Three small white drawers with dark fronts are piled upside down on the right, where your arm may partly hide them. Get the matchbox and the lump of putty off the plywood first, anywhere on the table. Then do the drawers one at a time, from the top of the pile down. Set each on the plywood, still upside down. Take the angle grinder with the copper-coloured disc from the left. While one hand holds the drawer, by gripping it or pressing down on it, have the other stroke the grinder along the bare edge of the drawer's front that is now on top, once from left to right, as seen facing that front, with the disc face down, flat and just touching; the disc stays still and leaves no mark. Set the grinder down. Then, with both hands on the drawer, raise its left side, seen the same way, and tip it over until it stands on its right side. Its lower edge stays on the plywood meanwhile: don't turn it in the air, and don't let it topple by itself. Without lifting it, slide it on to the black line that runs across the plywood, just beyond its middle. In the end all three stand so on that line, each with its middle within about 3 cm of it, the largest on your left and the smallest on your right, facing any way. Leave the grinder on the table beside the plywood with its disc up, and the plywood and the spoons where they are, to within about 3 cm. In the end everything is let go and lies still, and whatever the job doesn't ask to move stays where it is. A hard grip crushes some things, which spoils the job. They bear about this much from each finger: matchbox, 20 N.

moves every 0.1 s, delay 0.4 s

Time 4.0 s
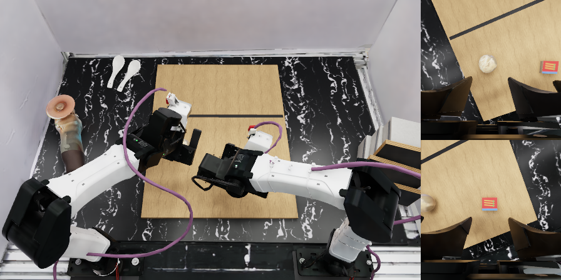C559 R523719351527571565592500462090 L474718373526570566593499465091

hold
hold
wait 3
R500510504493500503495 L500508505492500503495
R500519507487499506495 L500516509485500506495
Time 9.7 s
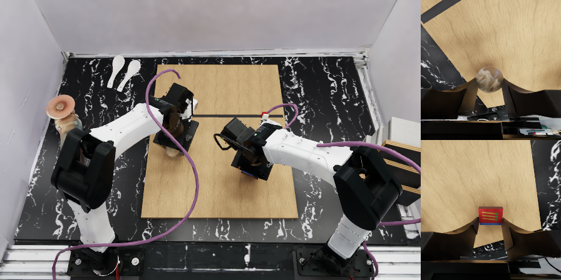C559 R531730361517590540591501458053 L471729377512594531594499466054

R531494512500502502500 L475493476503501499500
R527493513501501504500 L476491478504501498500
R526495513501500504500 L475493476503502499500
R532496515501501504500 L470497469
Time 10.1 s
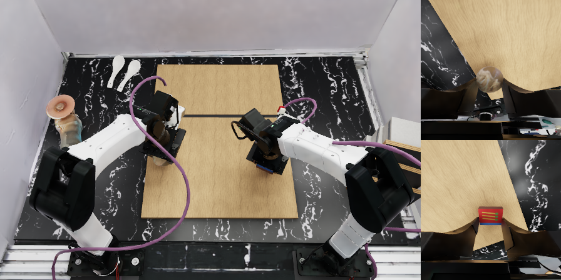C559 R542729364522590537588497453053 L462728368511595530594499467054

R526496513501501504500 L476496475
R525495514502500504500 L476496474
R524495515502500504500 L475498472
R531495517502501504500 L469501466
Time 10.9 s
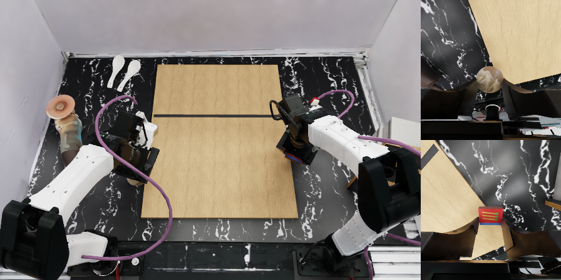C559 R564729372527590534583496445053 L445726352512594533595499468054

R516507513502500504500 L483507477499503500500
R506514509501499504500 L492511486499504500500
R498519507500498504500 L498517492499505499500
R497521506500498504500 L499521494499503499500
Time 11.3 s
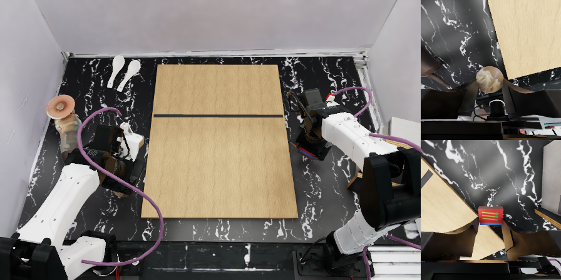C559 R574729375528590534581497441053 L436727344511593534595500469054

R498517506501499504500 L500515499
R498513506502499504500 L501510505504502499500
R497510507502500504500 L502508507505502498500
R496510508502500504500 L502509506504501498500
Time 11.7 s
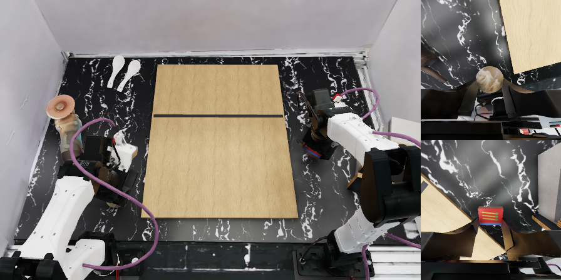C559 R578732377528590533580497440053 L433731338511595531594499467054

R496512506501500503500 L502509505504501498500
R497512505501500503500 L502509506504501499500
R497512504501500503500 L502509506503501499500
R496509505501500503500 L502507506503501499500
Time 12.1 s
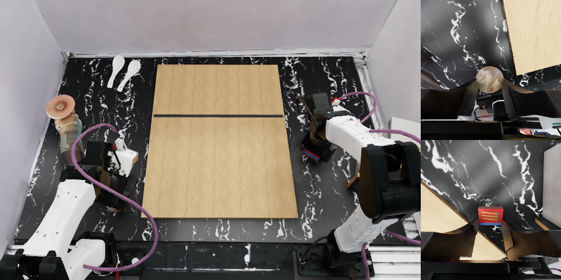C559 R579736377528590533580497440053 L432735337511595530594499466054

R496507505502500503500 L502504505
R496504505501500503500 L502503504
R497503504501500503500 L502502504
R497502504501500503500 L502502503
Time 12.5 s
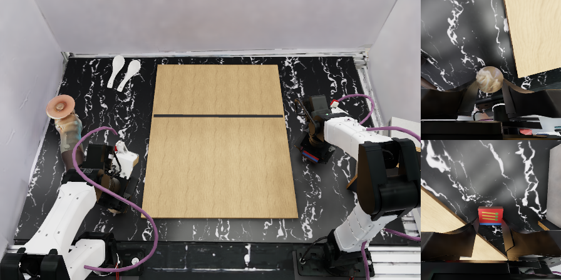C559 R579739377528590533580497440053 L432738337512594531594499466054

R497502504501500503500 L502502503
R497502504501500503500 L502502502
R497502503501500503500 L501501501
R498501502
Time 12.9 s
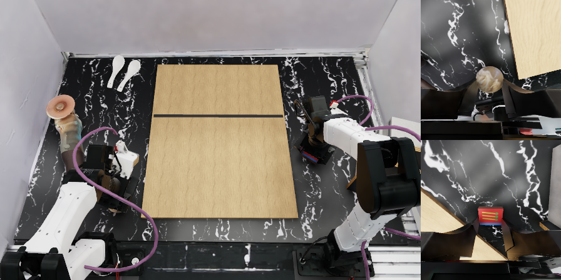C559 R579740378528590533580497440053 L432738338512594532594500466054

hold
hold
hold
hold
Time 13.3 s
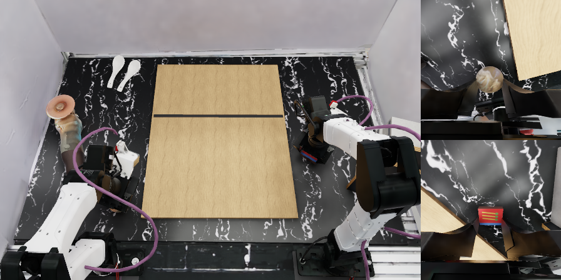C559 R578740378526590534580499440053 L432739338512594533594500466054

hold
R501500499499500500528 L500500500500499500532
R501500499499500500528 L500500500500499500532
R501500499499500500521 L500500500500499500525
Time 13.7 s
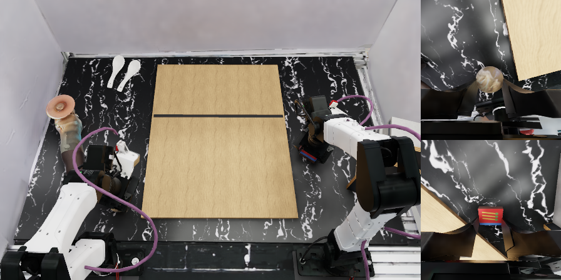C559 R578740379525591535580501441053 L433739338513594533594499465054

hold
hold
hold
hold
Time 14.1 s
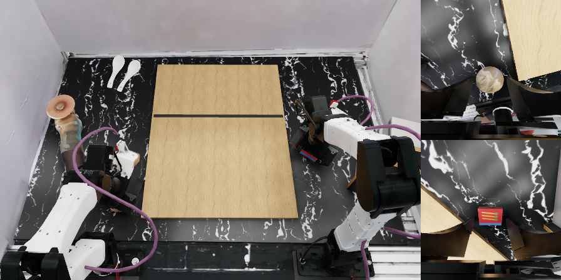C559 R578740379525591534580501440079 L433739338513593533594499465084

R496487494500501499500 L498481494500498500500
R492474490500502499500 L496463489
R491457486502506497500 L485449500503492499500
R492440488505509496500 L475442515506487499500
R497434492507512494500 L470456523504484499500
R505438491506515493500 L472469525503487499500
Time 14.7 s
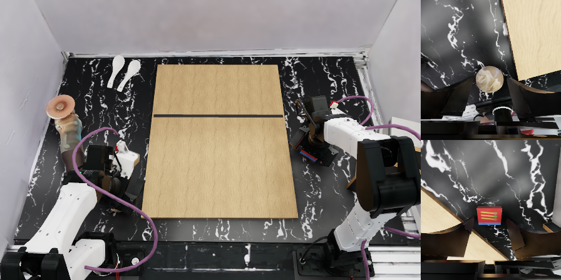C559 R578741377525591532580499440080 L433738338513594533594499465086

R512447488503518491500 L475477527503489498500
R511463487501514492500 L483482521504493498500
R510461487502514492500 L481480528506493499500
R510458487503514492500 L479480533508492499500
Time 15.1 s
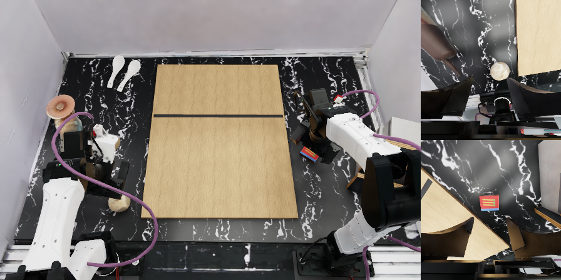C559 R576726375528590533576500435080 L425723343507591542598501481086

R511449488505516491500 L473478541509490499500
R510456491506513492500 L477480535509492500500
R512457488505513491500 L477482537510491500500
R514458486504514491500 L476483539510490500500
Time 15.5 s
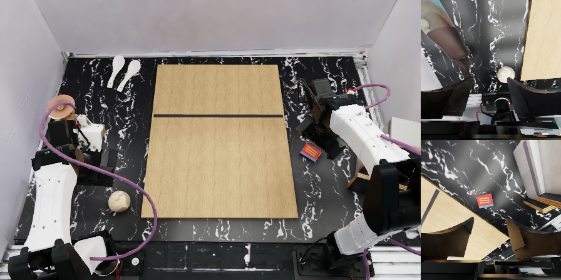C559 R578717373537589528566496425080 L418719348504591542600499493086

R515452486504516490500 L471484545510488499500
R513460489504512491500 L476485538509491500500
R516466485502513490500 L475486538510491500500
R519470483501514490500 L474487539510490500500
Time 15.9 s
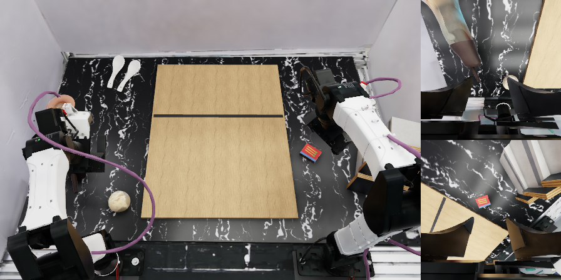C559 R581706371545586525555496417080 L411717357501589546600498502086

R522465483502516489500 L468487546511488500500
R519471488502513491500 L474488539510491501500
R524475485501513490500 L473488539510490501500
R530478483500514490500 L471487540510490501500
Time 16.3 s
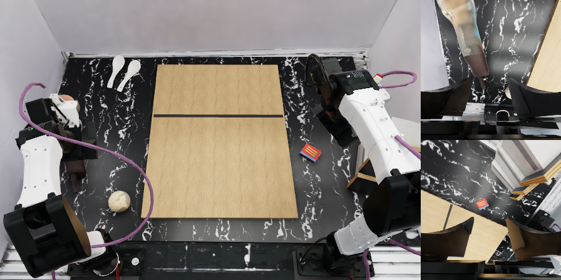C559 R584695369551583523544497410080 L404716366497587549599497512086

R537475481501517489500 L464486546510488501500
R530478485502513490500 L470488538509490502500
R534482484502513489500 L480488526508493502500
R539486481502513489500 L489487515506496503500
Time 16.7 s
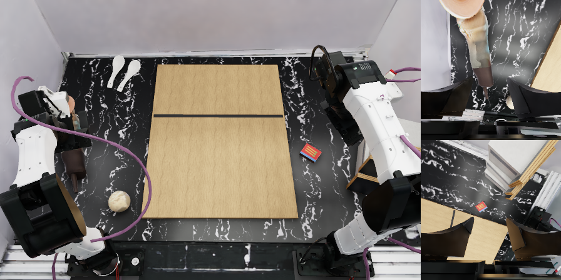C559 R587688367557580518534498406080 L397717375493585553598495521086

R545486480502514489500 L491486511505497503500
R537487481502511490500 L491487510504497503500
R531488482502508491500 L491487510504498503500
R526490485502506491500 L491487510504498503500
